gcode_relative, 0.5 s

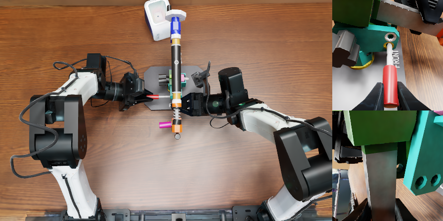R 327 3 88, 10 91 -41, 26 -42 -87, 24. L 368 90 64, 0 -91 -42, -100 -1 1, 14. Camera 49 44 896, 31 -1 -95, -2 -100 0

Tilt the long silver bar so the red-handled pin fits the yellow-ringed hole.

T1 G91 G1 X0.0 Y0.0 Z0.0 A0.0 B0.0 C0.0 S0.0
T2 G91 G1 X-0.3 Y-9.1 Z0.4 A0.0 B0.0 C0.0 S0.0
